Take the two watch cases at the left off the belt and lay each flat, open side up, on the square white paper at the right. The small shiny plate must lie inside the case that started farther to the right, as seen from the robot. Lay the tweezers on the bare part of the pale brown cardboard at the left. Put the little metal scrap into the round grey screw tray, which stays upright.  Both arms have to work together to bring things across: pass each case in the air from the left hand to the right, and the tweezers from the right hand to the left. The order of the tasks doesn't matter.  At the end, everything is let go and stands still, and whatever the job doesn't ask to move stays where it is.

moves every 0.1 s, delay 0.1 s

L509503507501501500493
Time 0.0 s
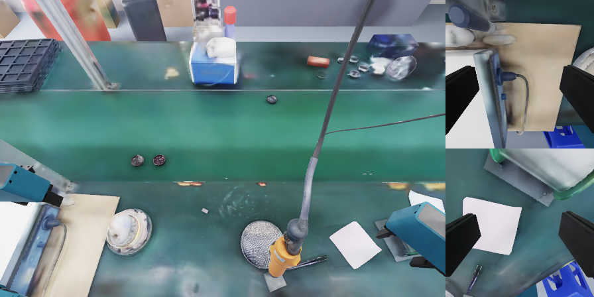C559 R597642268500600504568503427073e580623221 L389625292500600502600500495072e384607244

L519508512500502500493
L531513523501504500500
L540518534502505500500
L540523540501505500500
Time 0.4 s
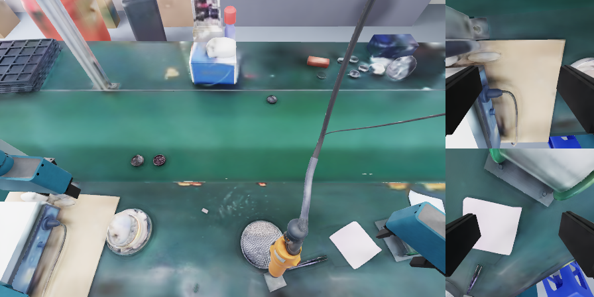C559 R597642268500600504568503427073e580623221 L399629301500600504600500491067e387606246

L536526542501505500500
L532529544501504500500
L529530546500503500500
L525527541500503500500
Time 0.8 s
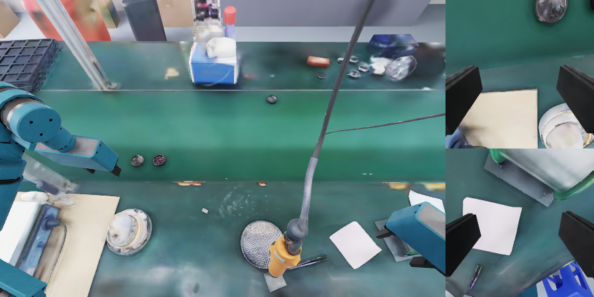C559 R597642268500600504568503427073e580623221 L415640320501600507599500484067e394599252

L522524535501503500500e510475517
L515518523e505480513
L508512514499501501500
L505506507
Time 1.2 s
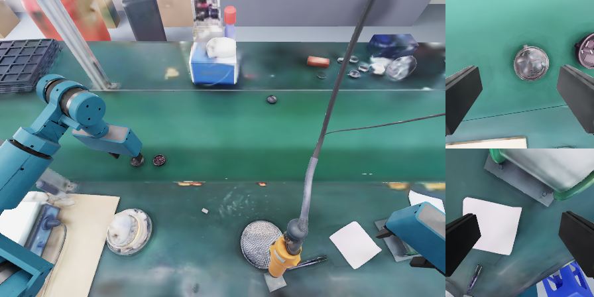C559 R597642268500600504568503427073e580623221 L423648334501600509598501480067e398590258

L501504500
L501503498
L501503498
L500504498
L500502499
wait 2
L504507498500500499491
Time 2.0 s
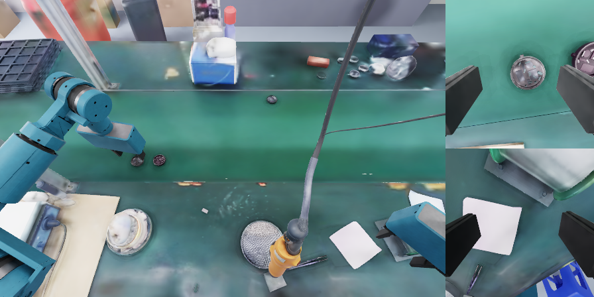C559 R597642268500600504568503427073e580623221 L424648336501600509598501480067e399587260

L507514497500500500491
L505514497
L503512498
L501510499
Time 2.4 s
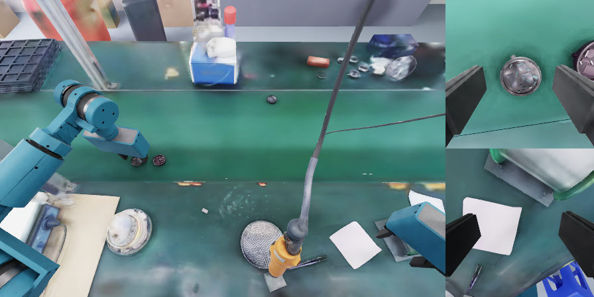C559 R597642268500600504568503427073e580623221 L426653335501600509598501480059e400589259

L500509500e493501500
L500505500500500500473e492500501
L499501499500500500473
L499500500500500500485
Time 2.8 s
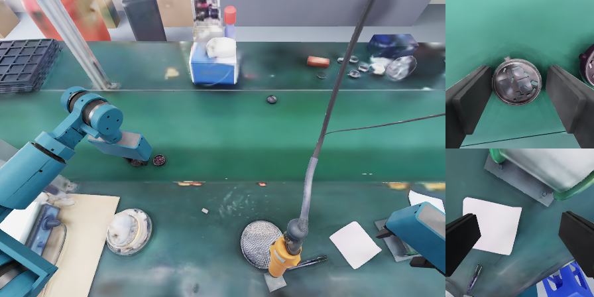C559 R597642268500600504568503427073e580623221 L427656335501600509598501479043e399589259

L500500500500500500493
L500500500500500500494
L500501500500500500494
L500500500500500500504
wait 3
R490498506499503504500 L501492500
R480497511498507508500 L502483500
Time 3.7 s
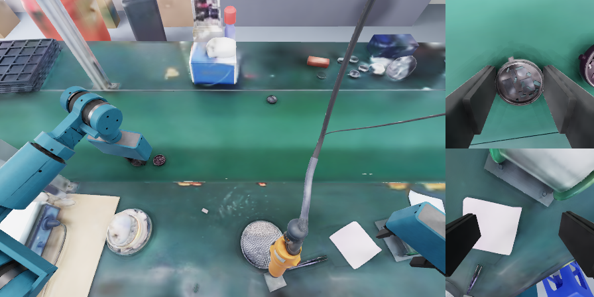C559 R597642268499600504567503426073e579622222 L427655334501600509598501479039e399589259

R464494520497512515500 L510475498
R452491526496515520500 L517470496501500499500
R447490529496517522500e476480521 L529477493501501498500
R446489532496518523500e479482517 L539484490501501498500e511498500
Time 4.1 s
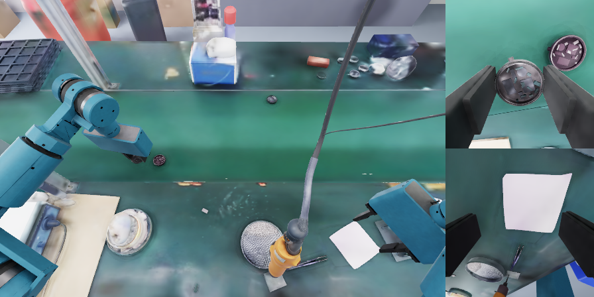C559 R580639278475597501549514414073e569615230 L432646332502600509598500479039e401588259

R446489531496517523500 L548489485502501498500e515500499
R445489530496517523500 L553492483502502498500
R444489527496516522500 L556492482501503497500
R444489526496516521500e489502493 L556493481501502497500
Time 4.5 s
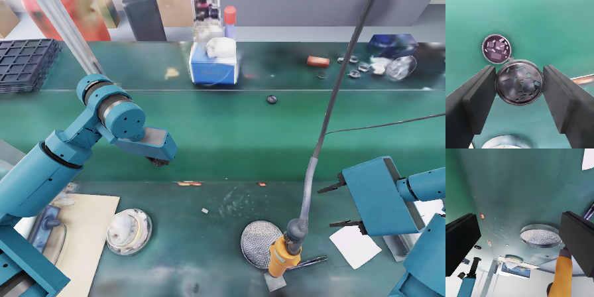C559 R554634293441580508513520403073e559609234 L456640325506599511597496477039e411587258

R443491522496515519488e502516482 L556493481501502497500
R443493519497513517488 L556493481501502497500e520490501
R443495515497512515495 L553493483501501498500e516487503
R441496510497510514500e505521472 L548494484501502499500
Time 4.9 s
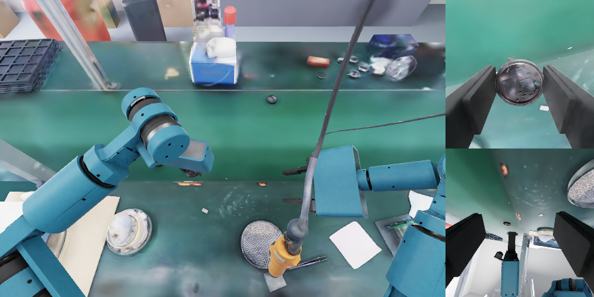C559 R528629304424561521485515402062e557613228 L479638316510599512597493475039e422586256

R448497508498508511500 L541494487501502498500
R456498506498507509500 L533495489
R468499503498505507500e504509487 L523496492501501499500e504488505
R480500502499503504500e505506492 L514497495e500492505
